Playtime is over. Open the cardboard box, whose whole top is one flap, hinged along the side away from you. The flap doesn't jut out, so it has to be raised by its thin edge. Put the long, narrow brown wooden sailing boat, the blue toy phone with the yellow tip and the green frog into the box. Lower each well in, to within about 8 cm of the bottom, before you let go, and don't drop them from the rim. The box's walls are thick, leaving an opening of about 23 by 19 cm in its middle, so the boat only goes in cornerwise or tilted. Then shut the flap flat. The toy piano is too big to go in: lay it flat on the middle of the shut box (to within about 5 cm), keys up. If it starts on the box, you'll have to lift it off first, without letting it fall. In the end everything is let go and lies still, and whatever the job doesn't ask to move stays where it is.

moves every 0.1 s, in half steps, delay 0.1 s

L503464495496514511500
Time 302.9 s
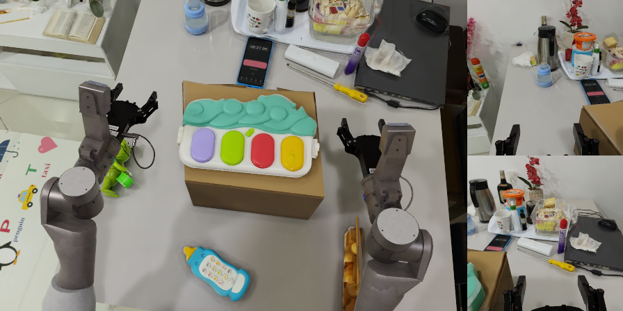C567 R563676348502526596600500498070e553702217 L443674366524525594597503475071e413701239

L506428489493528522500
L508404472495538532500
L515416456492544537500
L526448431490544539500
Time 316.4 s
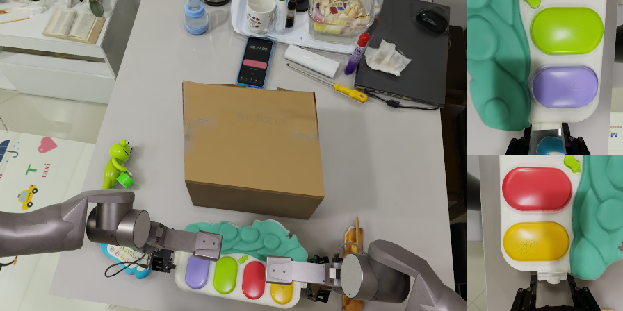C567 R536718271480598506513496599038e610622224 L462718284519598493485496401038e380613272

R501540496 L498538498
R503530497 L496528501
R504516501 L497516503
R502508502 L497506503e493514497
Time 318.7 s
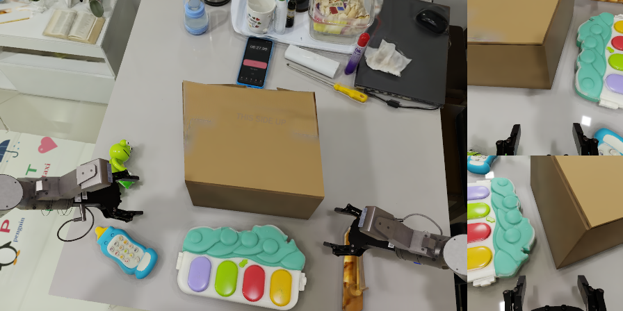C567 R548701299429561536539491592070e614633202 L444694315574564522521509403069e355634231

R530448583517520548500 L515454570511470448500
R524448581517518548500 L544472560512472450500
R517450580517516548500 L564486551510476453500
R500470564510510535500 L574504531506482460500
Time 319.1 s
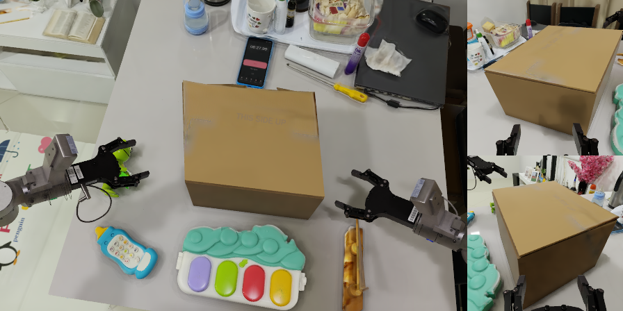C567 R554687317419526553554495584070e614633210 L449682331584528546546507412069e355634234

R484486550505508523500 L572514519503486469500e526508580
R483492526503504514500 L548516502501494485500e515518542
R493500506 L521514493
L507504494
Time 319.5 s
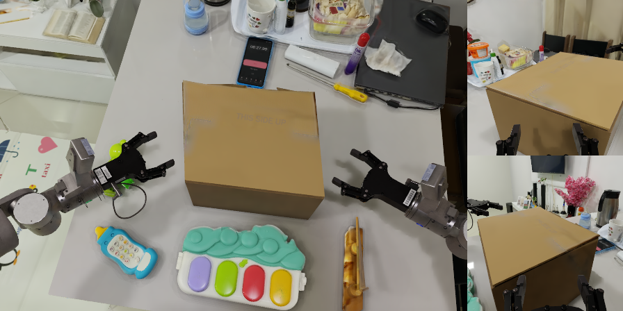C567 R552683325419512557558500582070e612634218 L459683335583512554555501416069e359633246

L505500495
L505500497
L505500497
L505500497
hold
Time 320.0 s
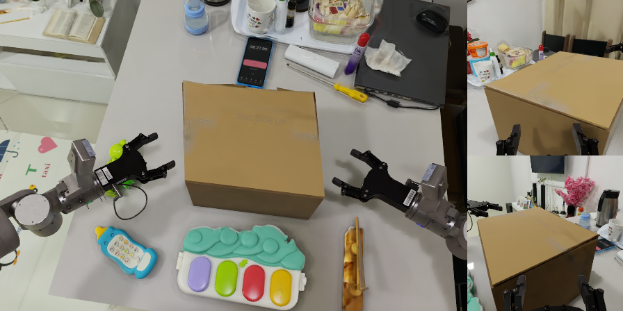C567 R552684325419512558558500581070e612634218 L459684335583512554554501416069e359633246

hold
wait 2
R488504501 L513502501
R477506499 L526506505
R469506497 L533506499
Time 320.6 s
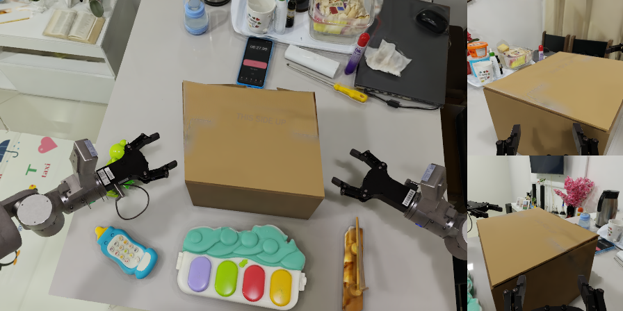C567 R551684325419511558558500581070e612635218 L461684335583512554555501416069e359633247

R468504493 L528504496
R478500494 L517500494
R487500495 L512498491
R489492494 L512490489
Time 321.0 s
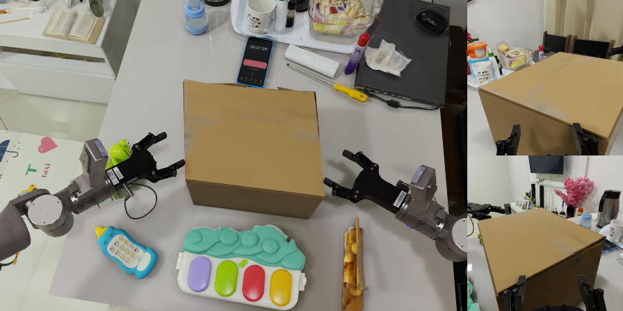C567 R548684325420511559559500581070e612635218 L464684336582512556556501417069e361633250

R489482494 L512482491
R487468497 L512468491
R487458499 L513458493
R486456501 L511456495
